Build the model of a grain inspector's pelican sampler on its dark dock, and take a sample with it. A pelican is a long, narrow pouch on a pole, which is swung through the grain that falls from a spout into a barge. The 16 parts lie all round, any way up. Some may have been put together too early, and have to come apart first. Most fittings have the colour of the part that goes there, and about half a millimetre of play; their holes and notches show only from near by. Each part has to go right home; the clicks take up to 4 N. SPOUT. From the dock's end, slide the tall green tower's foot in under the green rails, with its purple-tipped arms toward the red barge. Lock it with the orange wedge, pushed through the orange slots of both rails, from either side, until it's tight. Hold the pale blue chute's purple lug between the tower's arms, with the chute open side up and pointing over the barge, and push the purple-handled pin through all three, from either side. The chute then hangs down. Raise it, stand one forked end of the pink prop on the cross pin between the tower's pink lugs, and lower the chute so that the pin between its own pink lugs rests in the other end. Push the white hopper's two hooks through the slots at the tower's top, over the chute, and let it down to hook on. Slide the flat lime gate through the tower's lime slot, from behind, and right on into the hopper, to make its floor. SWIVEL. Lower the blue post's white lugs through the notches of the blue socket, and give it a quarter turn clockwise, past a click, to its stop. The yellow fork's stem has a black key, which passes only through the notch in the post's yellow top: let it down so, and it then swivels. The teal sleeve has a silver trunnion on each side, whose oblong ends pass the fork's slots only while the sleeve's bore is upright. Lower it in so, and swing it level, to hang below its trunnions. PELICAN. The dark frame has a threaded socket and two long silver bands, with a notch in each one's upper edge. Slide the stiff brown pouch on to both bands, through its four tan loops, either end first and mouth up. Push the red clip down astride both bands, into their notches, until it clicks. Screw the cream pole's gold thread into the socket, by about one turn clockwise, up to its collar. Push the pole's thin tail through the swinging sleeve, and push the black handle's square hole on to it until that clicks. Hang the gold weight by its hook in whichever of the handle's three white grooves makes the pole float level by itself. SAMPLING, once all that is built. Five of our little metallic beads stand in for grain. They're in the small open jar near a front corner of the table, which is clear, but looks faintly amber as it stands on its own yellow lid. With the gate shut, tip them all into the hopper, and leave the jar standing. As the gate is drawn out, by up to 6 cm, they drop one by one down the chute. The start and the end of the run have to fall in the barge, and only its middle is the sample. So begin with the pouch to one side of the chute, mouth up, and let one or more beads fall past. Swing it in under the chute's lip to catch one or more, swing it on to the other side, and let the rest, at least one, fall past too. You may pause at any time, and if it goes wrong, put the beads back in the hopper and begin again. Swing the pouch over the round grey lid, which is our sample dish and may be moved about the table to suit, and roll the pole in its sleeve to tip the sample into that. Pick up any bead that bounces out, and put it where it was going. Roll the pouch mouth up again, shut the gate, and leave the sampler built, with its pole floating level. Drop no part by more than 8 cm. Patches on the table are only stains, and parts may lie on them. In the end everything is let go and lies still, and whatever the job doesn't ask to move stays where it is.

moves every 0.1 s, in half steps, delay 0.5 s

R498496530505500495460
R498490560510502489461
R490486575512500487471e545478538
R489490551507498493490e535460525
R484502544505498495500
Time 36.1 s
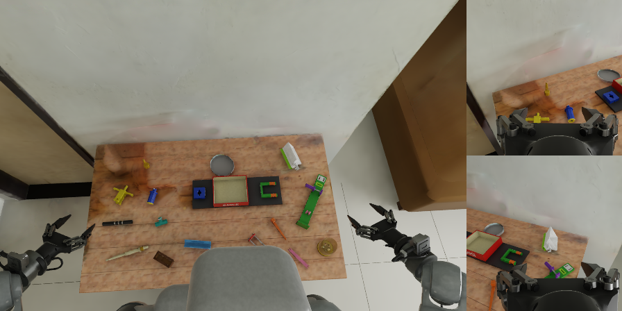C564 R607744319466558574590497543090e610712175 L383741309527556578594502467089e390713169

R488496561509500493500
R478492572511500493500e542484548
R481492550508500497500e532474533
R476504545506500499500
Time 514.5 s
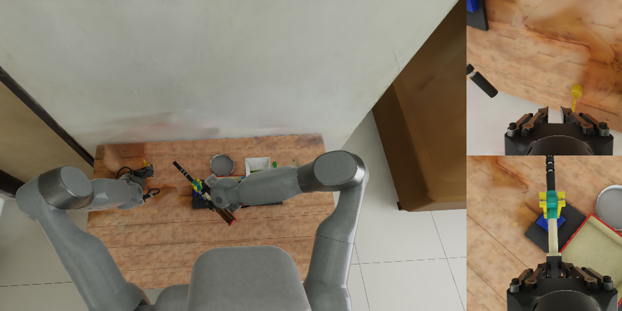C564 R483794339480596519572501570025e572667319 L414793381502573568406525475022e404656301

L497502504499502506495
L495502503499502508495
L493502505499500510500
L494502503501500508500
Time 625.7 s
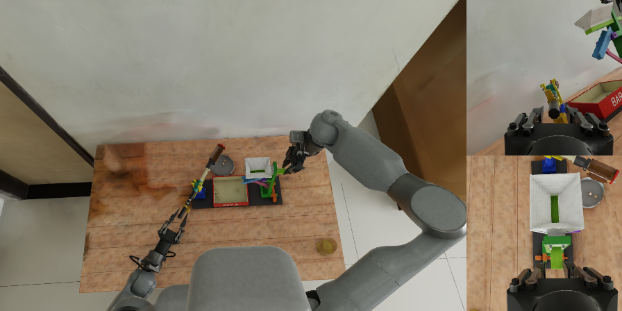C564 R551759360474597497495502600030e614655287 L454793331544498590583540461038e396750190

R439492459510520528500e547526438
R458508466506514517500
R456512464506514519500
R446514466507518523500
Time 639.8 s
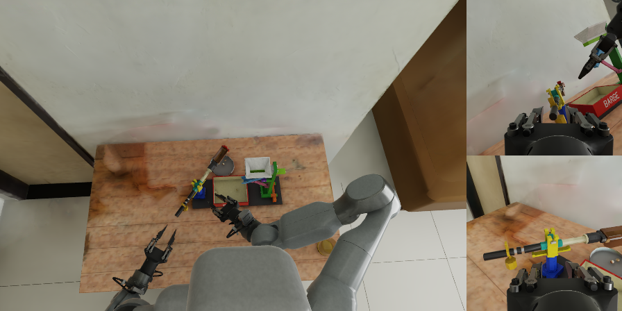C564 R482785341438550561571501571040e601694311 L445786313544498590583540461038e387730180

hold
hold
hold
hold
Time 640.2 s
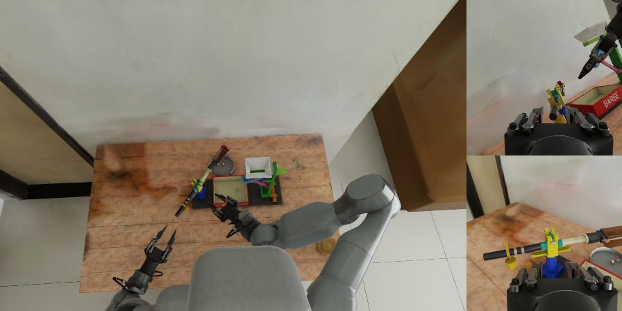C564 R482785341438550561571501571040e601694311 L445786313544498590583540461038e387730180

done
